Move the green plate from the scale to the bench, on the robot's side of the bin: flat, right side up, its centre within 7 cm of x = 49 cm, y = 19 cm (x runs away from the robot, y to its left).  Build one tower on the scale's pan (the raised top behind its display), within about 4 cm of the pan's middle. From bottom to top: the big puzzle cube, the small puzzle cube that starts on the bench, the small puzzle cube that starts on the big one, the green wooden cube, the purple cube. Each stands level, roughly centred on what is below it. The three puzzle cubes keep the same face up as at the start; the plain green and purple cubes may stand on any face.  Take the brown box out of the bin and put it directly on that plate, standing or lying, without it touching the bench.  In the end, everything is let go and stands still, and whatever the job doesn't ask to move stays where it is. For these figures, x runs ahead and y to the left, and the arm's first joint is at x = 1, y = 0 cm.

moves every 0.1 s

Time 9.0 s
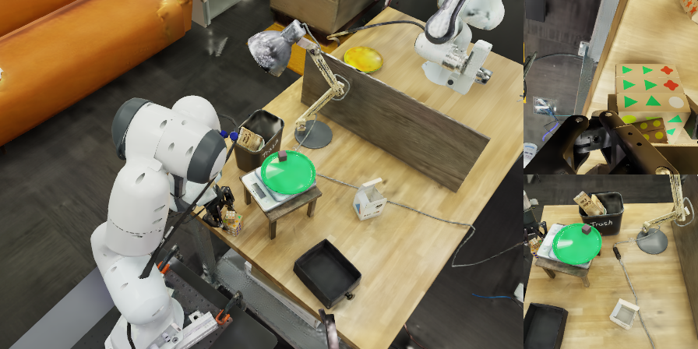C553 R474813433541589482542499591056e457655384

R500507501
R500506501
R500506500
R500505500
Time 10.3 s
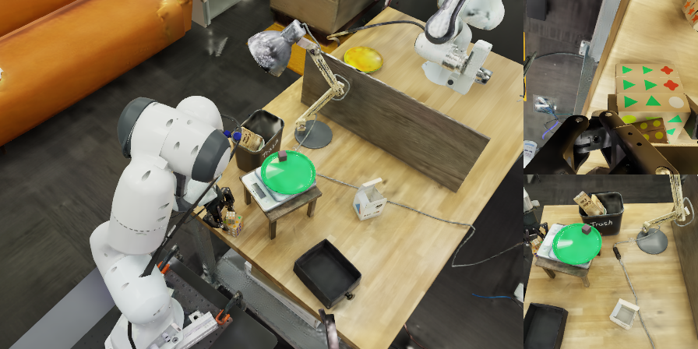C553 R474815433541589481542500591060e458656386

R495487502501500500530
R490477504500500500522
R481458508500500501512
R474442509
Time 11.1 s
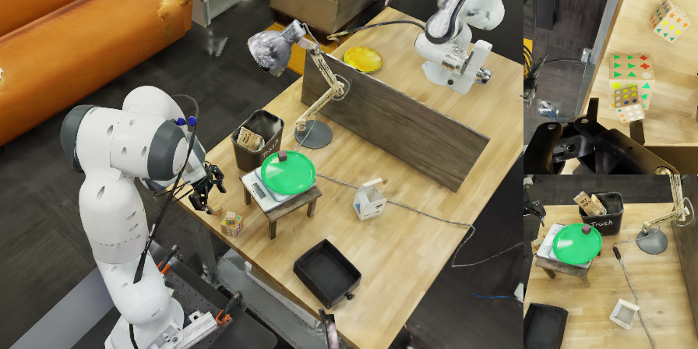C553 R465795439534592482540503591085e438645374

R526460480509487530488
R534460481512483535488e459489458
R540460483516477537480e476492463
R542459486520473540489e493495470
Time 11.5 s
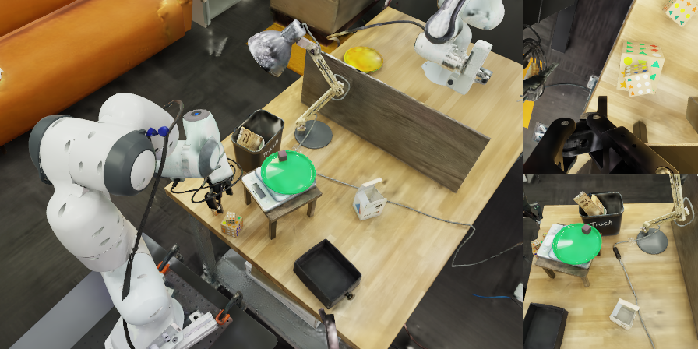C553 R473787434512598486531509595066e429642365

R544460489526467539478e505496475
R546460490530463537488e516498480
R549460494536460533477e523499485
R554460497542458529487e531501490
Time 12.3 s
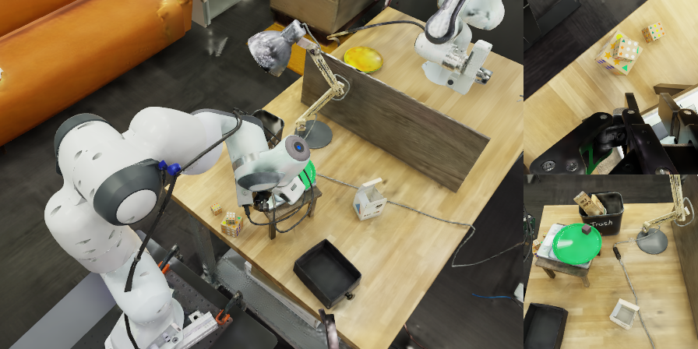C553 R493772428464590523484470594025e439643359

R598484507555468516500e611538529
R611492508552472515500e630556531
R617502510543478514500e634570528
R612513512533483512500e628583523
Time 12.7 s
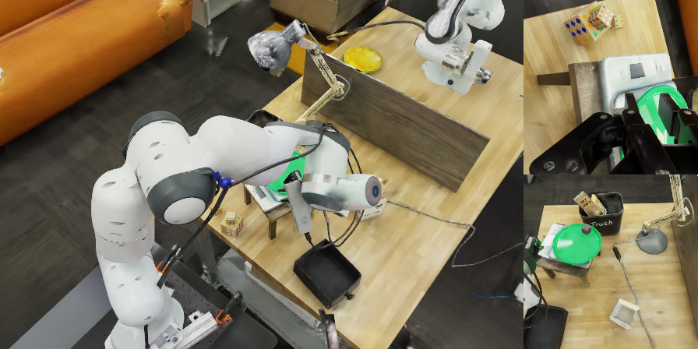C553 R518766428442568546472431567025e463651365

R589518517523488508500
R569515520516491505500
R542507519510495503500
R525500515507497501500
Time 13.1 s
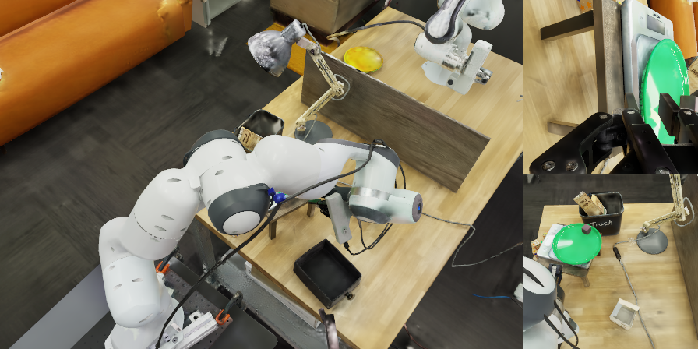C553 R535772431434558548472422556025e483667370

R515495510506499501500
R510493506505500500500
R508494504505501500500
R507496503504501501500
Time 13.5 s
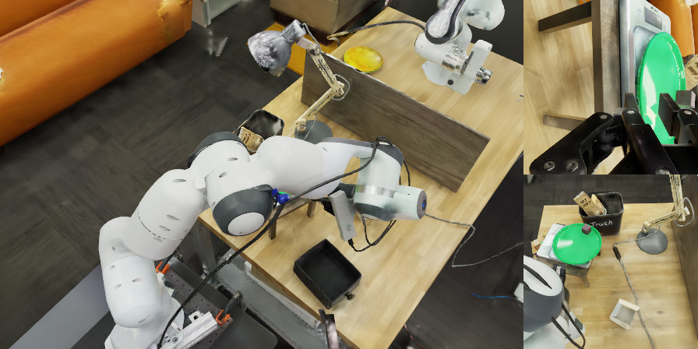C553 R537771433433557548471421554025e485669371

R506498503504501501500
R504500502503501501500
R502502502
R500501502
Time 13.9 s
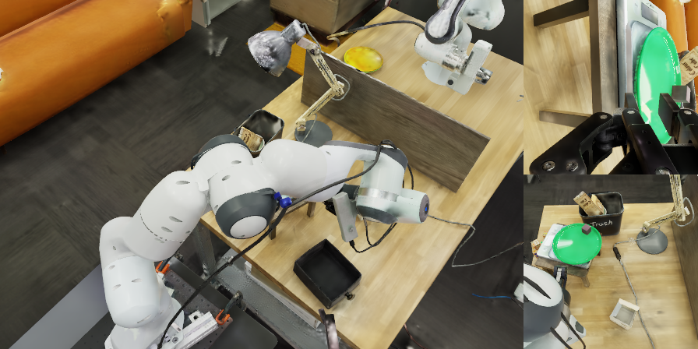C553 R539771433433555550472419552025e487671370

hold
hold
hold
hold
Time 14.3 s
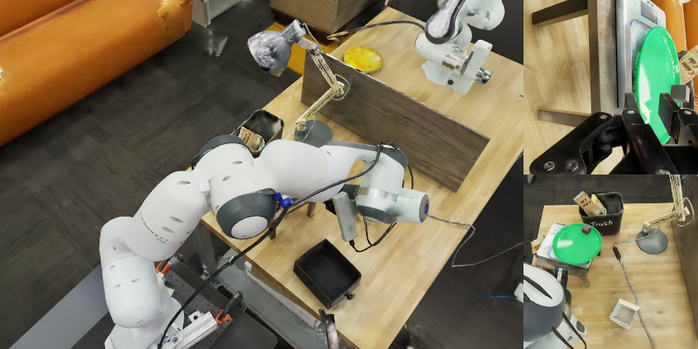C553 R539771434433555550472419551025e487671370

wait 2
R496502502
R492505506
R485511512
R479517517
R478520518
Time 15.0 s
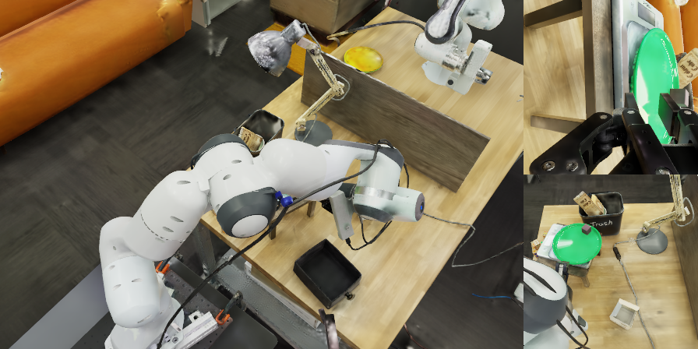C553 R535772437432553550473418551025e487671371

R479521518
R482518514499501497500
R485516511499501497500
R490511506499502497490
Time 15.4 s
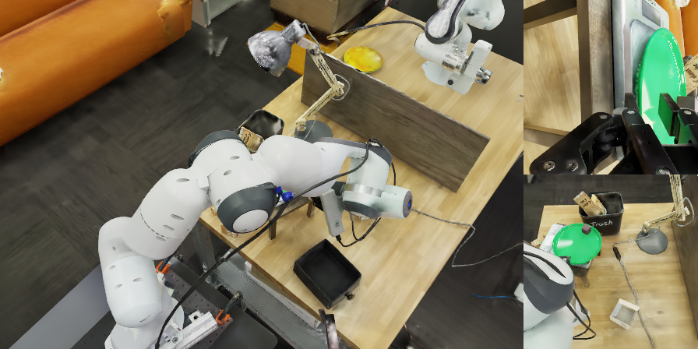C553 R530777441431553550473418551024e486671373

R494507502499502497490
R497504500499502497493
R498503499499501497500
R498502500499501497500
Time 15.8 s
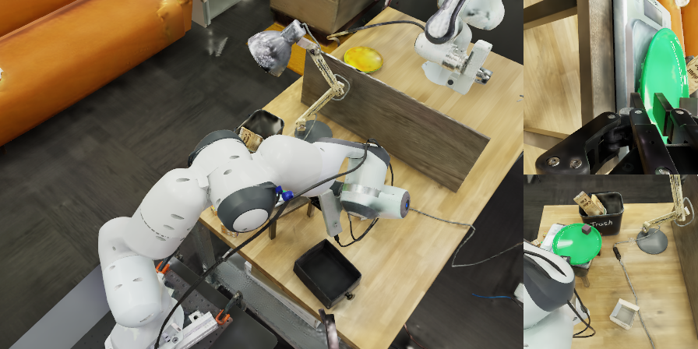C553 R530777441432553550473418551015e486671373

R498502500499501497500
R497502500
R497501500
R498500500
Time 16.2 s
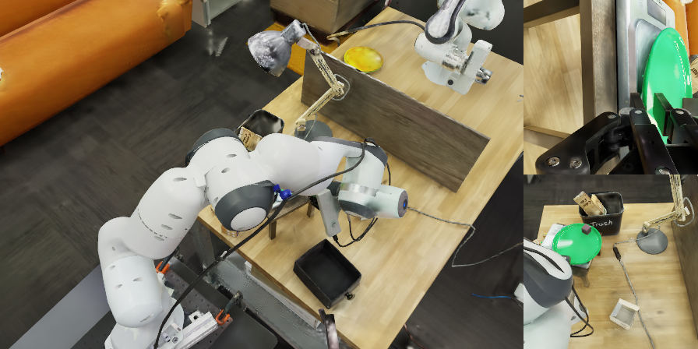C553 R529778441433555550472419552015e485670373

hold
R500501500500500500484
R501501500500500500484
R501502500500500500488
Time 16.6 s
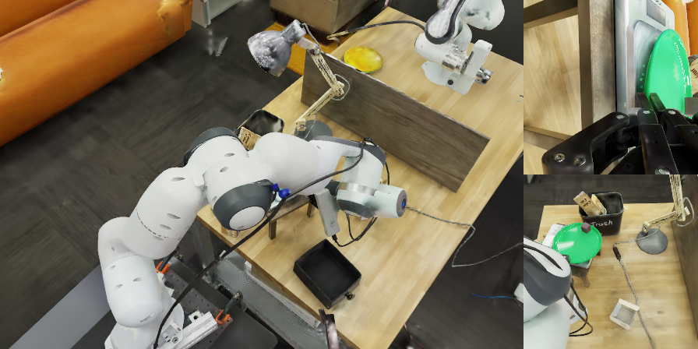C553 R529778441433555550472419552004e484669373

R501501500500500500495
R501492499500500500495
R501483499
R501472499
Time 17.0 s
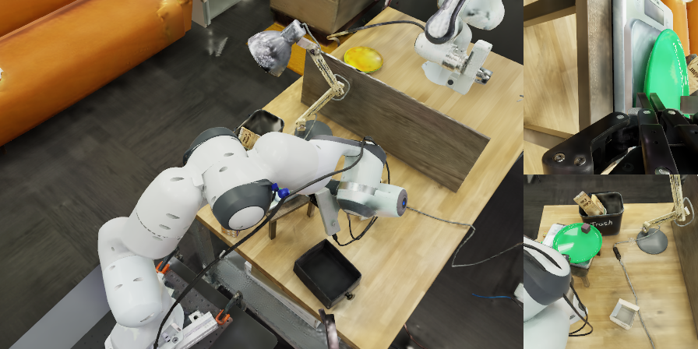C553 R529776442434556550471419551004e483668373

R500463498
R490464497
R481467496499500503496
R462476495498500503497
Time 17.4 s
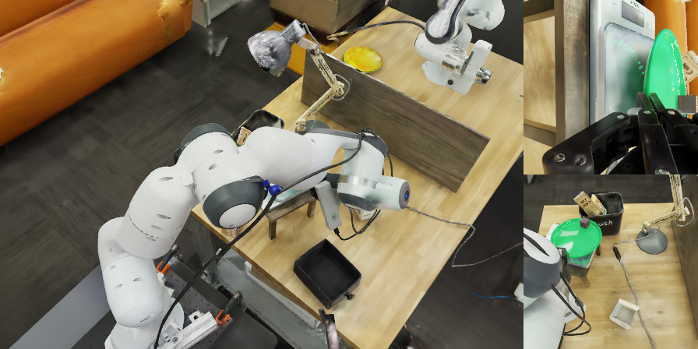C553 R529769442435556551469419550003e480664372

R448482494498500504496
R434489494498501503497
R428493495
R424497496
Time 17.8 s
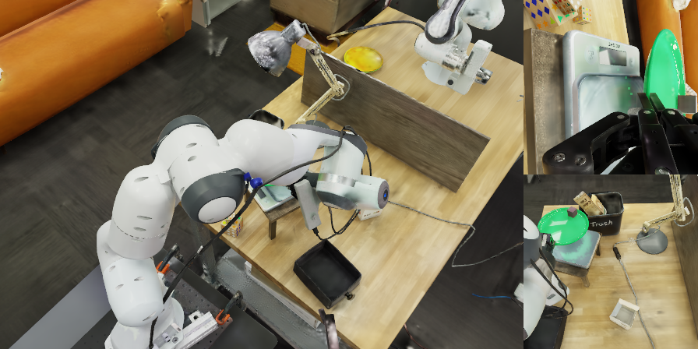C553 R514766440433555550472419551003e471657370

R422499497500503500496
R422501499500507499497
R423503500500512499497
R424505503500517498497
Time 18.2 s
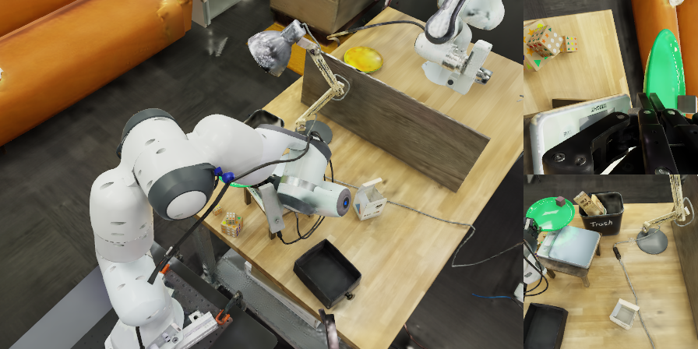C553 R490768440436554555477418553003e456648366

R424506505499520498496
R427510510499522498497
R430513514499524498497
R436519521498524498497
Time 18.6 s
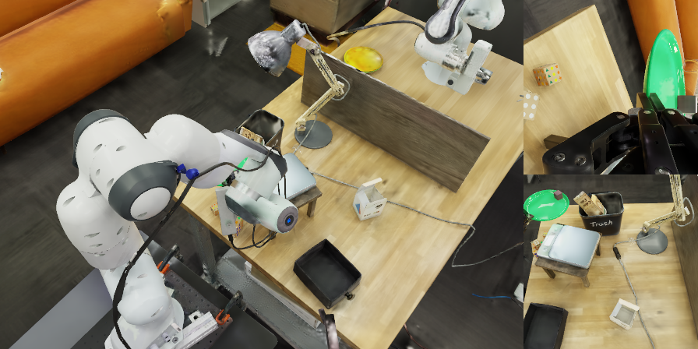C553 R468774444452554569491418557003e440643362

R442524525498524498497
R450531531498522499497
R457536535499520499497
R467545536500517499497
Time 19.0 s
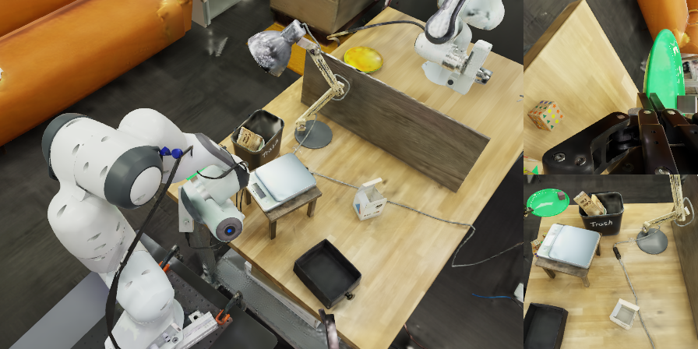C553 R452783450472555579504419558003e434643364

R474555537500515500497
R483564532500512501497
R490571530500509502497
R496567528501506502497
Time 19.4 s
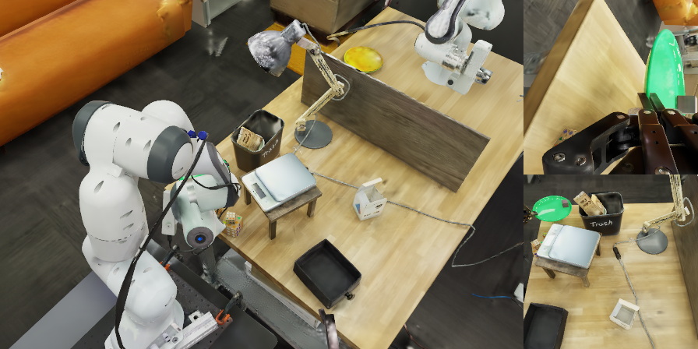C553 R445799454483557580511420559003e444648378

R500561526502503502497
R503549523503502502497
R505539522503501501497
R505528521504501501497
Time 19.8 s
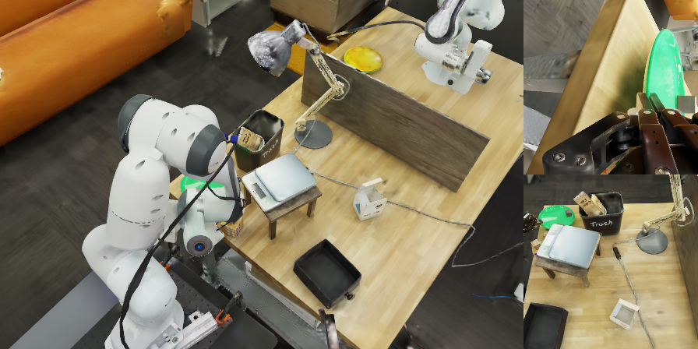C553 R444813455484558580513421560003e457659391

R504521521504501501497
R504512520504501501497
R504506520504501500497
R504501519505501500497
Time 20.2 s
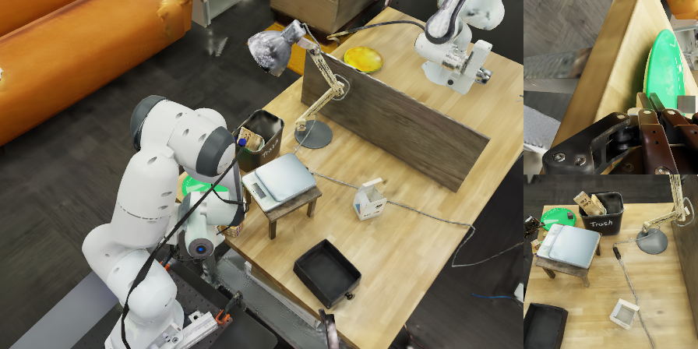C553 R445817456484558580513421560003e461663395

R503500518504501500497
R503500517504501501497
R503500517504501501497
R502500515503500501497
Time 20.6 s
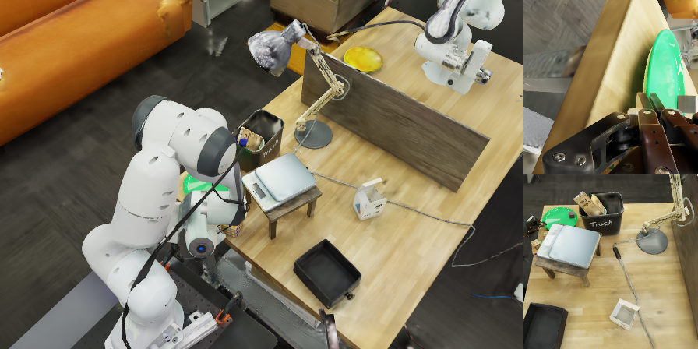C553 R445817458485557581513420558003e461664395

R500501510
R499500505
R499499502
hold
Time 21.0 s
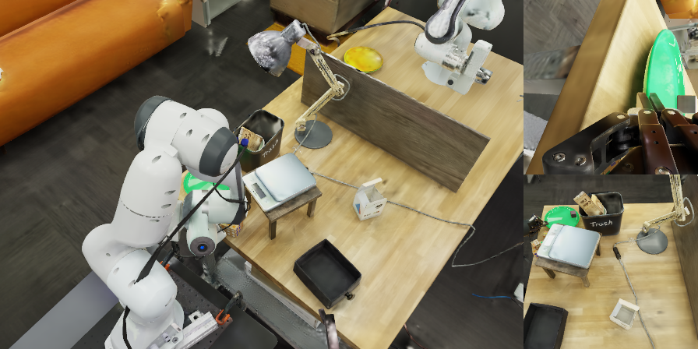C553 R446818460485556582514419558003e462665396

hold
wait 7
R499498500501500500514
R499498499501500500509
R499498499500500500508
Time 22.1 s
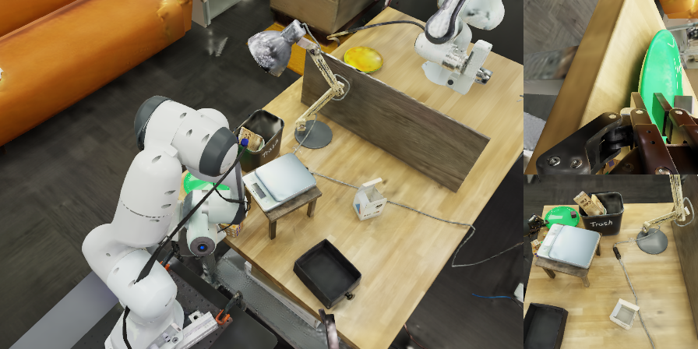C553 R446818460485555582514419557014e462665396

R499499499
R500493489
R502487480
R504476467499497501500
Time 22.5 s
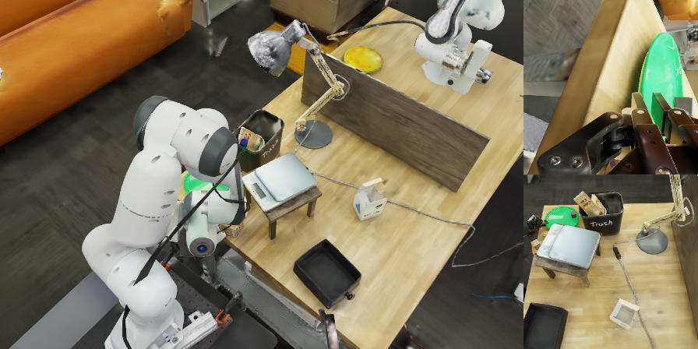C553 R445817458483555582513419558012e461664395

R510466456498496501500
R515458457494488503500
R518454461490481503500
R519457470484474502515
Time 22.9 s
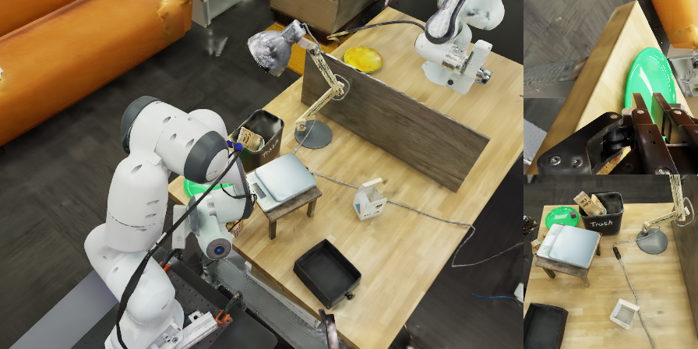C553 R446808448467557575507422563014e457656385

R520460476481471499515
R519467481480470494526
R519473485480470490516
R519480487480471486528
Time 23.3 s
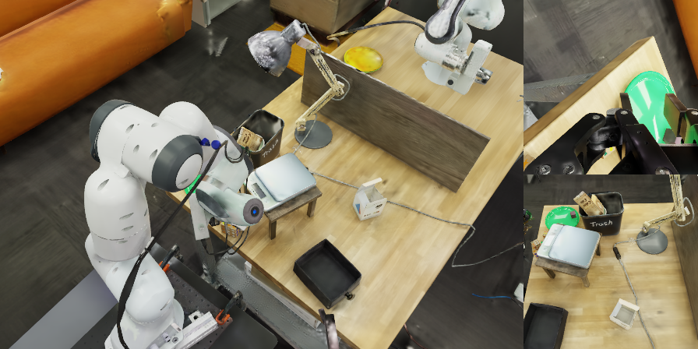C553 R450798443447570548480435573039e447648375

R518485489481472483521
R518488491483473479526
R518489493485473476517
R520489494488474473529
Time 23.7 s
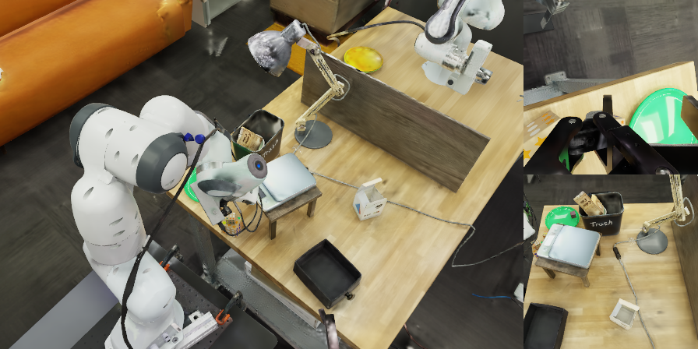C553 R454795439452586518446455571068e441645372

R522489494491475471521
R528489493493476470512
R532489490495477469500
R540491485498480470500
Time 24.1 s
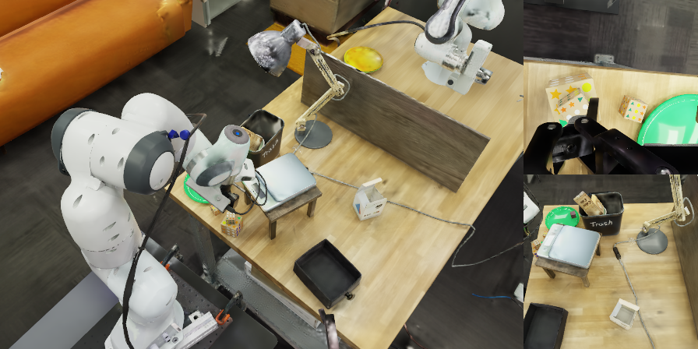C553 R461793437477597500418480554085e436643368

R545492482500482472500
R541494483501487479500
R537495484502492485500
R527496489502497491500
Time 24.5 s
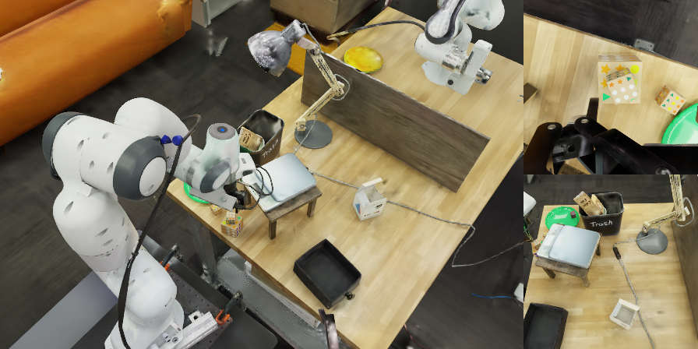C553 R471792433496600498409497542085e433642365

R518496494502499495500
R511497497502500497500
R509497499502500497500
R508497499502500497500
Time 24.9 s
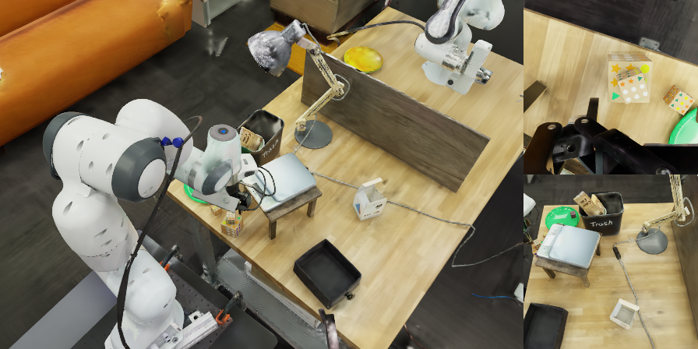C553 R473792432498600498409498541085e433642365

R508497499502500497500
R507497498
R504497498
R502498499
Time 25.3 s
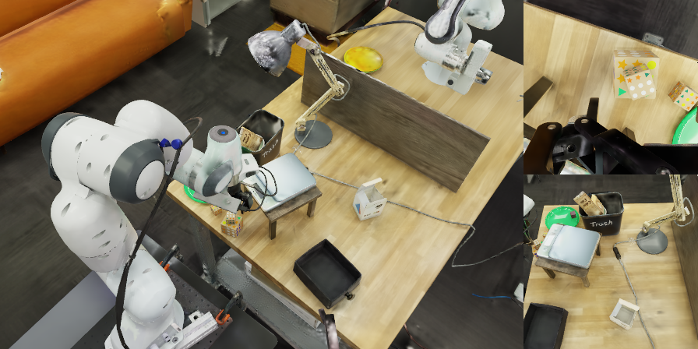C553 R475791432500600500409500541085e433642364

hold
hold
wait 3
R499507501
R499513501
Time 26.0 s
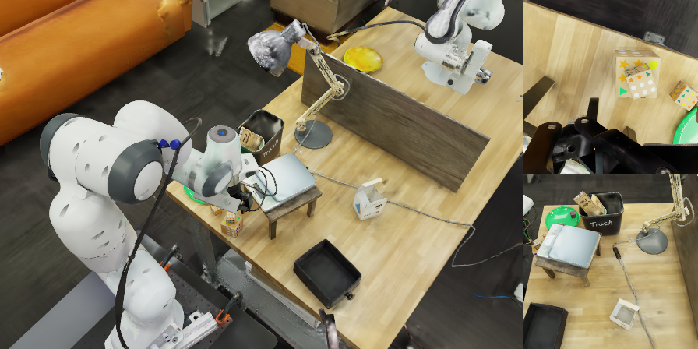C553 R475791432501600500409500541085e433642364

R499526501500501501500
R498537502499502501500
R498548502
R498556503
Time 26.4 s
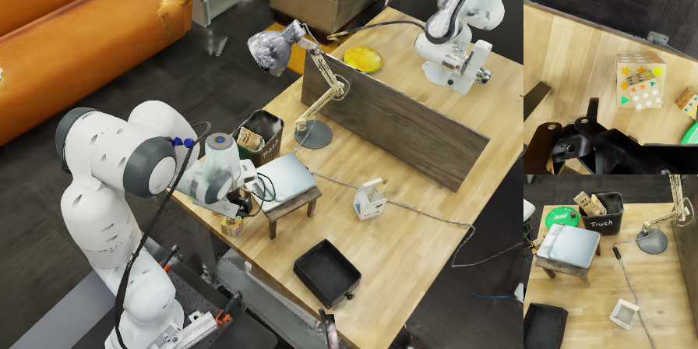C553 R475799431502600500409502541085e439644369

R500554503500502503500
R502551503500502503500
R503541505
R503533507
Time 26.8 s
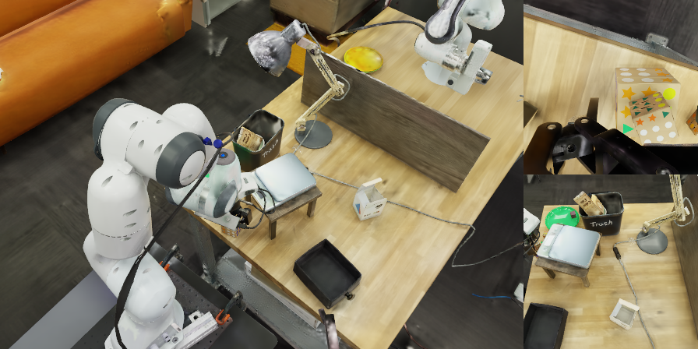C553 R474811430500600501409500542085e449649378

R503522508499500501479
R503514507499500500479
R503509506499500500483
R504506504499501500493
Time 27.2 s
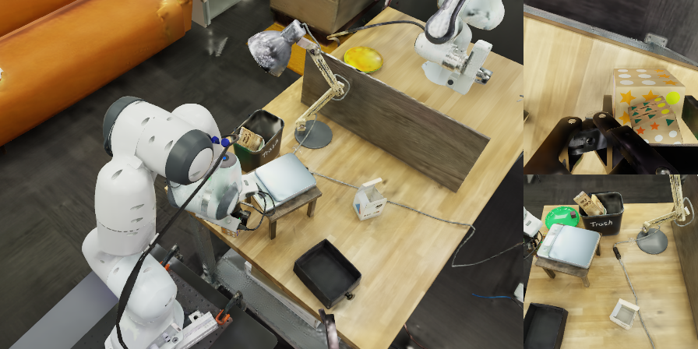C553 R474814431500600501409499542064e452652382

R503506503
R503506503
R502506503
R501505502
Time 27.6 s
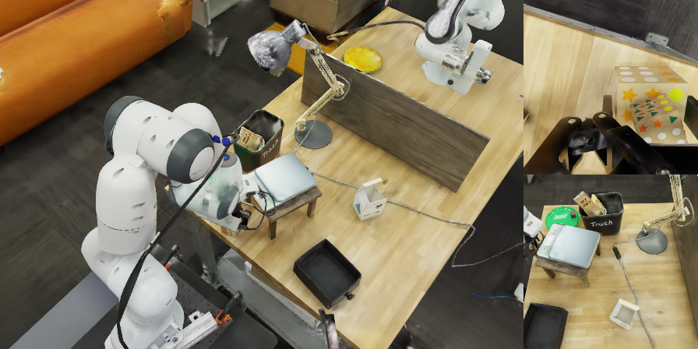C553 R475815432500600501409500543064e452652383

R501503501
hold
hold
R500499499499500500460
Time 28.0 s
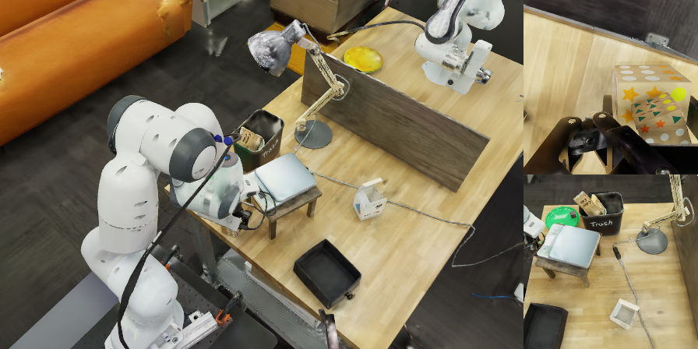C553 R475816433500600500410499543062e453653384

R500499499499500500460
R499499499499500500460
R499499499499500500460
R499488498499500500460
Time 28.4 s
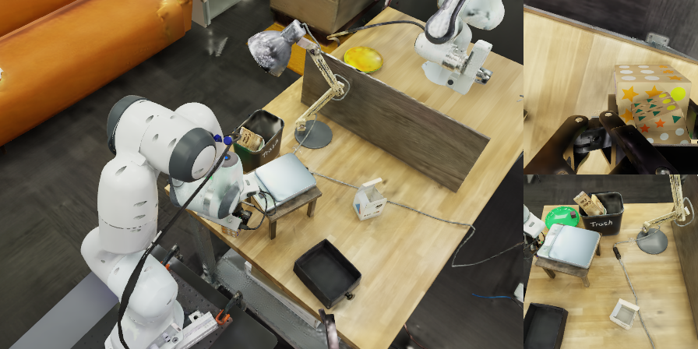C553 R475816433500600500410500543056e452653384

R499477498499500500460
R499454499
R500433499
R502413497501500499490
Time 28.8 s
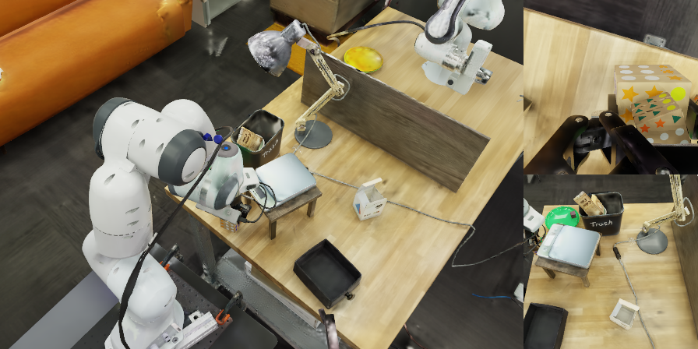C553 R475807435498600499410499544056e446649377

R504401493501501498490
R507399492501505498490
R510402492501508498490
R520418498502512499490
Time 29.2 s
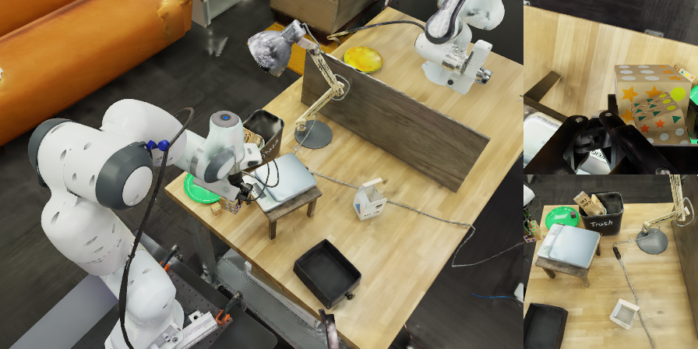C553 R477782435500600498413500549056e429641360

R529433505502516499490
R546452517501521500490
R559466526501525501490
R572479535500525502490
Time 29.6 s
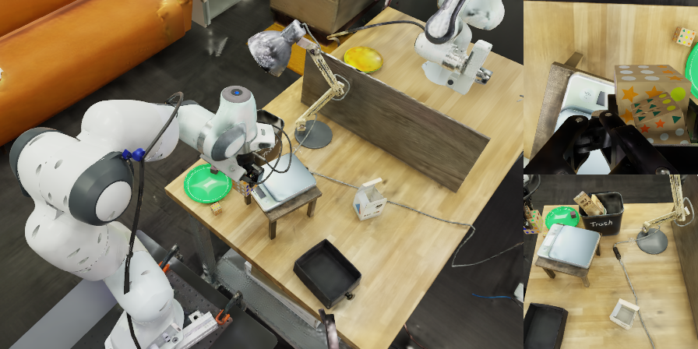C553 R489762440502600501426501567056e425641355

R581489541499524503490
R579500542499520503490
R575508541499517503490
R558517532499513503490
